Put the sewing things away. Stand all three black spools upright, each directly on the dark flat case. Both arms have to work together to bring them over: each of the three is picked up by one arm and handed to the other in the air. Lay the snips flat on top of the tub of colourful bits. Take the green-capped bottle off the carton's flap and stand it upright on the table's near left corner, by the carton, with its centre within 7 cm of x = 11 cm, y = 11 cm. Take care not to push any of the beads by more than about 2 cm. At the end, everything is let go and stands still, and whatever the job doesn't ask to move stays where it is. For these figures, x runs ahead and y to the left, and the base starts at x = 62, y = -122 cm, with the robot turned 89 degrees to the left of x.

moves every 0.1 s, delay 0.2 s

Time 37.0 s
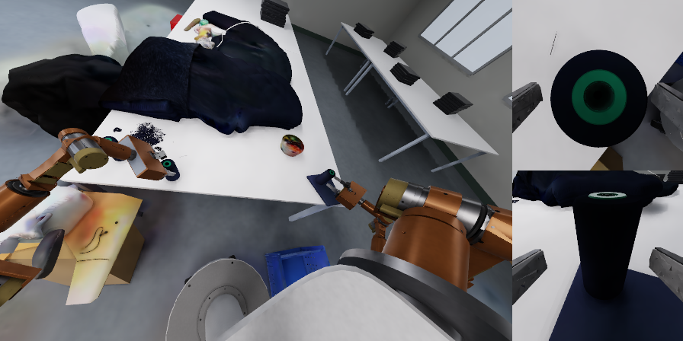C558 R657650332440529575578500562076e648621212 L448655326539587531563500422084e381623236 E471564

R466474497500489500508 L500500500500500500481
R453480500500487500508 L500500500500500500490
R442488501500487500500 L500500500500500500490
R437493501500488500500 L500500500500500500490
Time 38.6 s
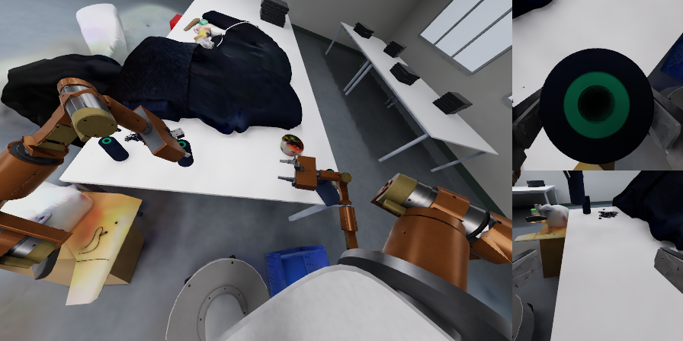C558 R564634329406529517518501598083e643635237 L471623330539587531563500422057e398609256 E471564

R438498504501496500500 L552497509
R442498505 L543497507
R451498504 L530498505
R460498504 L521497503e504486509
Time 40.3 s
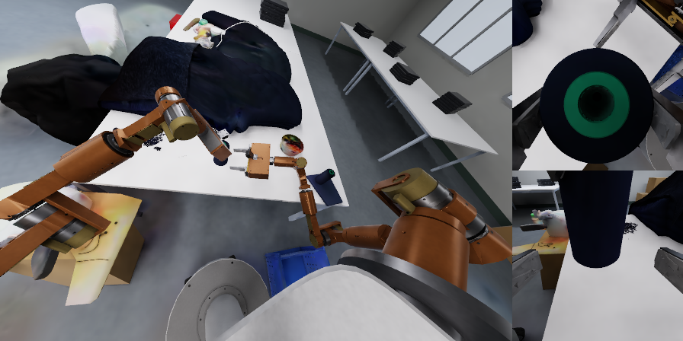C558 R513633333405529509510499600083e615647257 L502621335539587531563499422057e418598264 E471564

R482499502
R487499502
R489500501
R494500500500500500465
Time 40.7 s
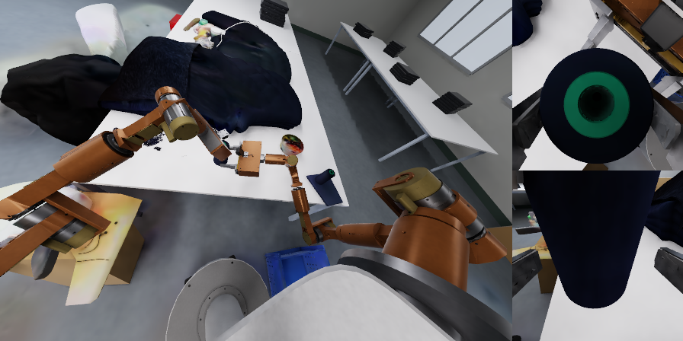C558 R502633335405529510510499600083e607648260 L502621335539587531563499422057e418598264 E471564

R498500500500500500465
R500500499500500500484
R500500500500500500490
R500500500500500500490
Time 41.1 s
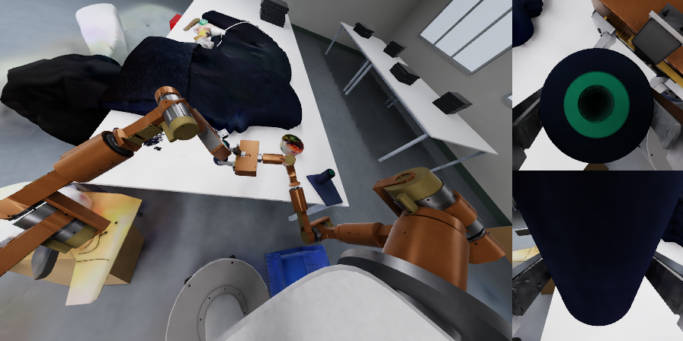C558 R500633334405529509510500600059e605648260 L502621335539587531563500422057e418598264 E471564

R500500500500500500490
R500500500
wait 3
L500500500500500500514
L500500500500500500512
hold
hold
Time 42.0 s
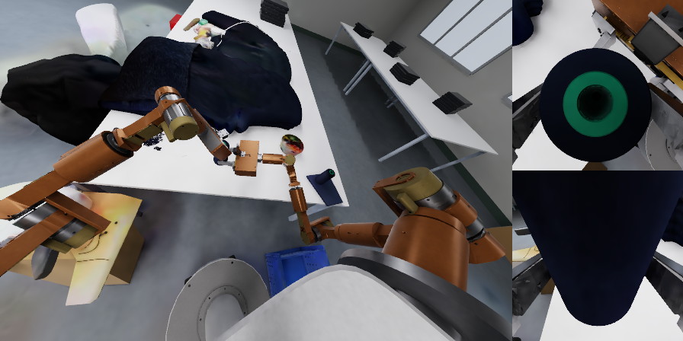C558 R500634335405530509510500600059e605648260 L502621335539587531563499423068e417598264 E471564

hold
hold
L497494498500500500515
L494487495500500500515
L486480493
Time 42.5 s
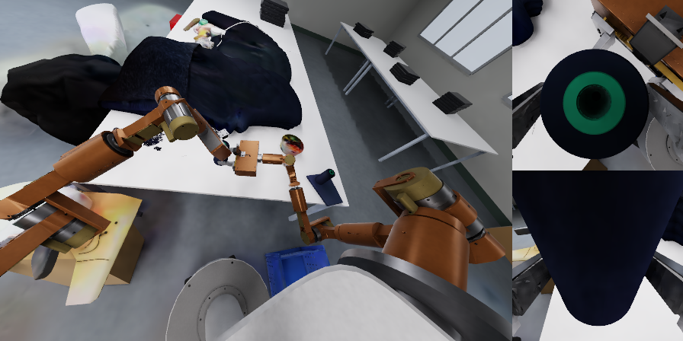C558 R500634335405530509510500600059e605648260 L502621335539587531563499422075e417598265 E471564

L479475492e476488506
R507500499 L466480494e466492503
R515500499 L455488497
R526500498500502500490 L446500501
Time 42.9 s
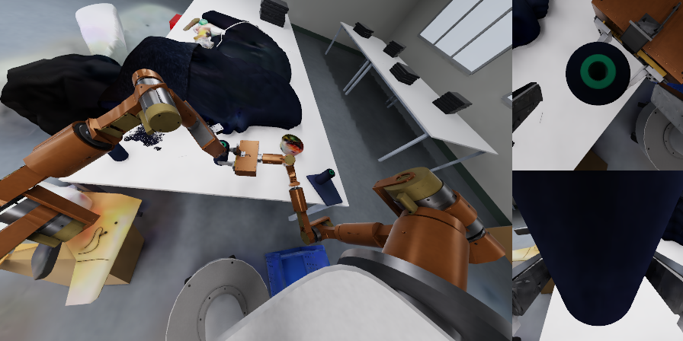C558 R500633334405529509510500600059e606648260 L495612332540586531562499422084e410596266 E471564

R534500497500503500490 L441509504
R547502496500504500490 L436513505
R555503495500505500490 L437513504
R561504494500507499490 L437513504
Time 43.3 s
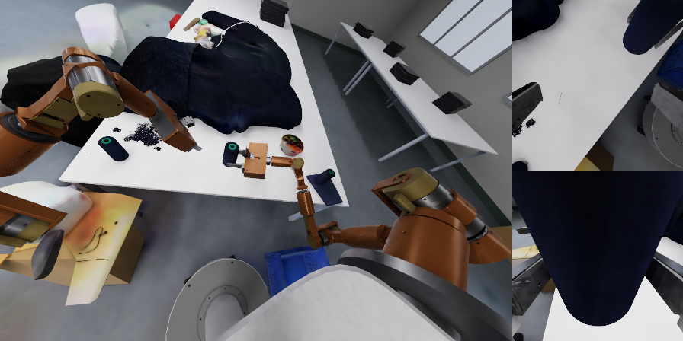C558 R512633333405529512513500599059e614647255 L472612333539586531562500422084e394597263 E471564

R565504494500508499490 L436513505
R566505494500508500490 L436513505e468510478
R566505494499509500490e539475457 L436513504e470509478
R564505494499510500490e533473457 L439512504
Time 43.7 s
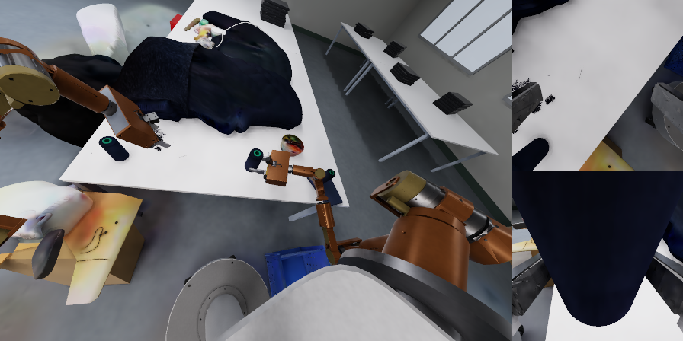C558 R538634331407529522523499597059e630641240 L446617335539586531562500422084e377601255 E471564

R565507493499510499490 L439512504
R566506493499510500490 L437513504
R565506493499510500490 L438512504
R566505494499512500490 L438514505
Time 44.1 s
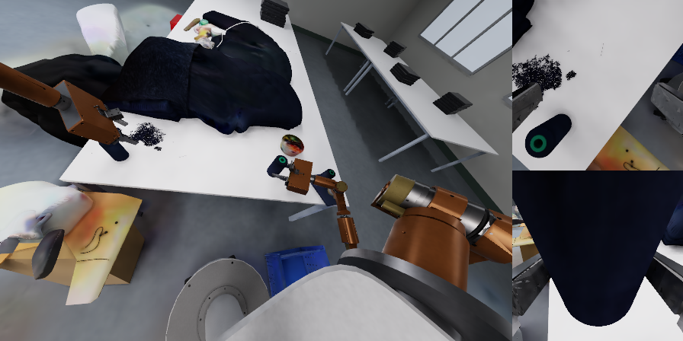C558 R566636329411529535536499593059e642630222 L419623337539587531562500422084e365602247 E471564

R565505494500512500490 L440515505
R565505494500511500490 L452521505
R566505494499511500490 L464527506e497506492
R566504494499511500490 L482531505e505511495
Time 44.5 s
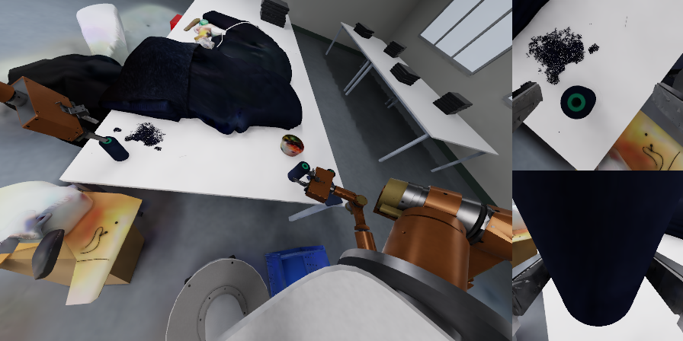C558 R593637327418529549551499586059e645620208 L394629339539587531562500422084e356601241 E471564

R565504494500511500490 L497533505
R565504494500511500490 L503526504
R566505493500511500490 L503518502
R565505494500510500490 L502508501
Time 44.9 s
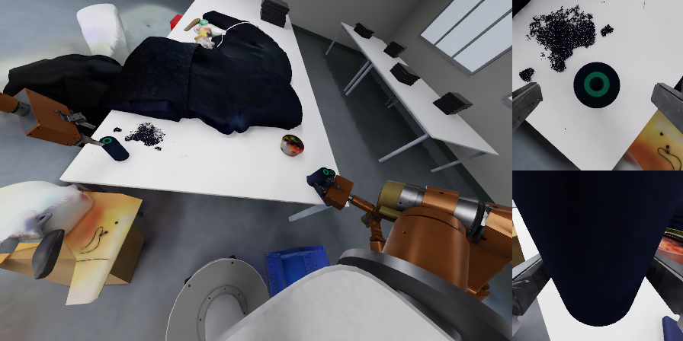C558 R621639325427529562565499576059e646614201 L387642342539587531563500422084e356604239 E471564

R564504495499509500490
R565504494500509500490
R564504494500508500490
R561504496500506500490
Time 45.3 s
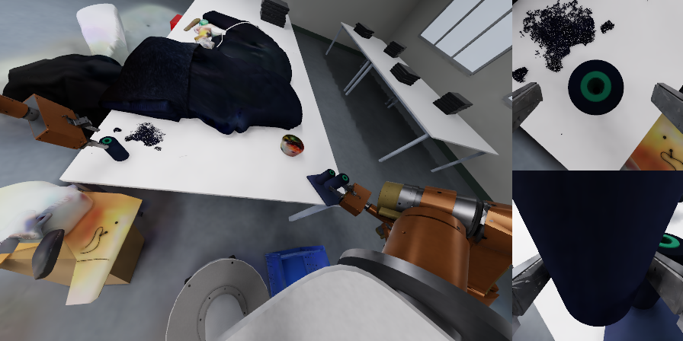C558 R649642322437529572575500566059e650611200 L388645342539587531563499422084e358605239 E471564

R556504498500505500490
R543507505500505500490
R533509511500504500490
R514511520
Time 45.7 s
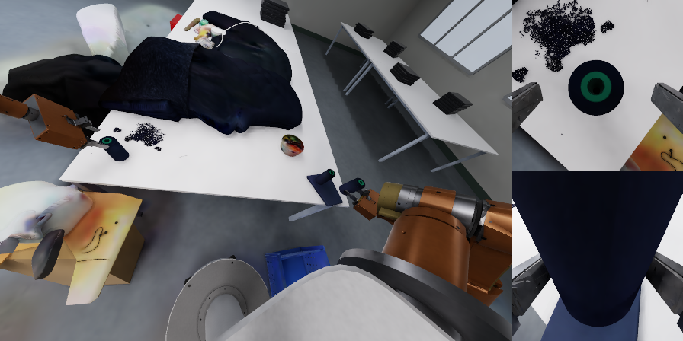C558 R672644320443529577580500559059e656609204 L388645342539587531563499422084e358605239 E471564

R499513528
R484516534
R476517537
R480520528
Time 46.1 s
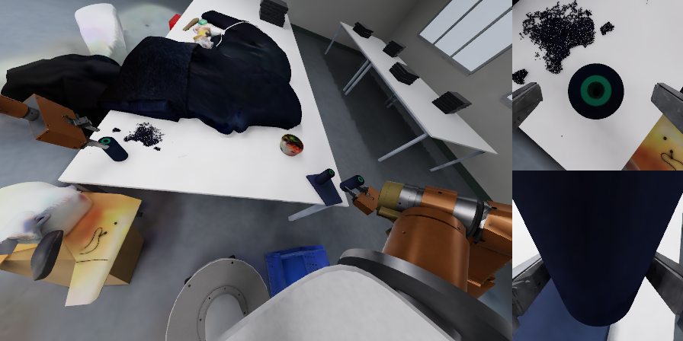C558 R679649330446530579583500556059e660613213 L388645342539587531563499422084e358605239 E471564

R485522521
R492519512
R497514505
R499511501
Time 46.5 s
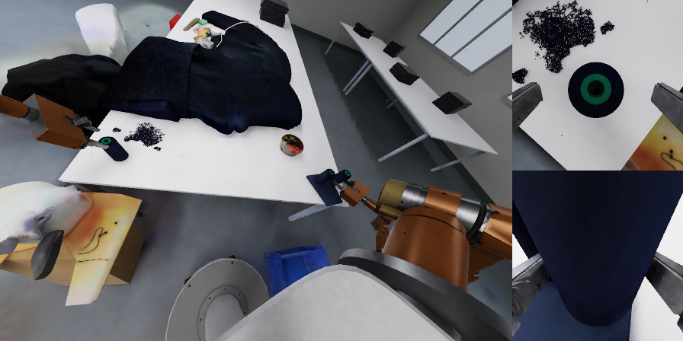C558 R671658340446529579582500557059e658619220 L388645342539587531563499422084e358605239 E471564

R500509500e494507505
R500505500e495505503
hold
hold
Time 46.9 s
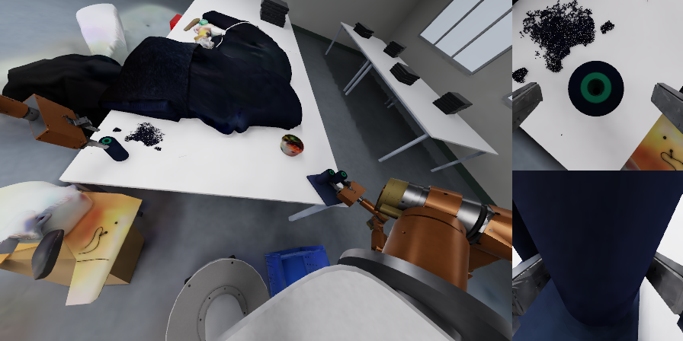C558 R671662341446530579582500557059e657622222 L388645342539587531563499422084e358605239 E471564

hold
R500500500500500500517 L500506501
R500500500500500500517 L500512502
R503495495500500500506 L502515502
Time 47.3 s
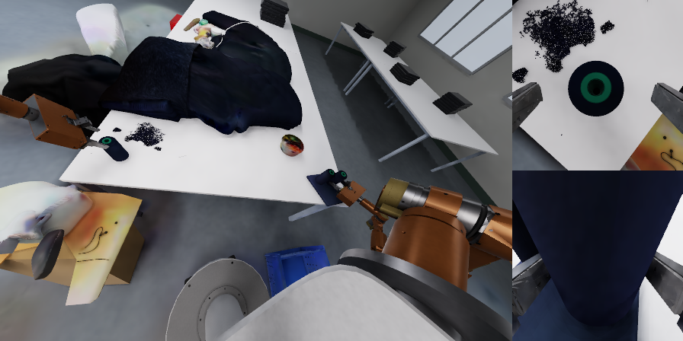C558 R671662341446530579582500557059e656622223 L388645342539587531563499422084e358605239 E471564

R507490490 L503515502
R513482482500498500500 L503514502
R516477476500496500500 L503514502
R514469473500495499500 L503514502
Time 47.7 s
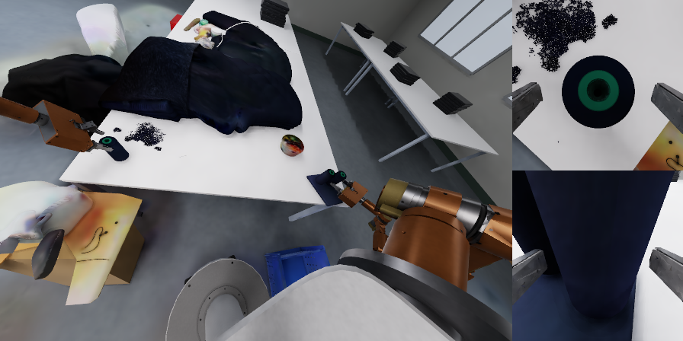C558 R672660338445529578582500557076e658620221 L389651343539586531563500422084e359607239 E471564

R509463472500494499500 L503513502
R494465482500493500500 L502507501500500499462
R481468491500492500500 L501502500500500499462
R461475497500490500508 L500500500501500500481
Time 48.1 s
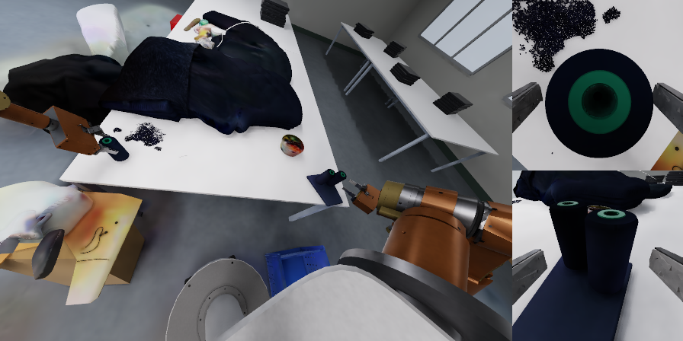C558 R677646328439529574577499564076e663612215 L390656344539586531563499422075e361608239 E471564

R448481500500489500508 L500500500500500500491
R438489502500489500500 L499501500500500500491
R436494502500490500500e485513499 L499500500500500500491
R433497502500489500500e485516503 L500491500
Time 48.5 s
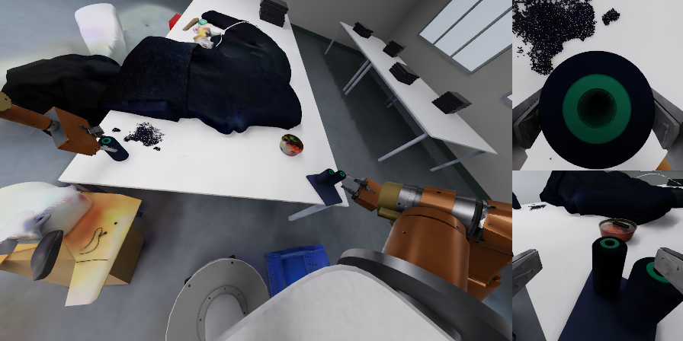C558 R659635327429529564567499575083e663610212 L390657344540586532563499422056e361609239 E471564

R432499502500488500500 L500484500
R432499502500487500500 L503473500
R432498502500487500500 L505465500
R432498503500487500500 L517459500
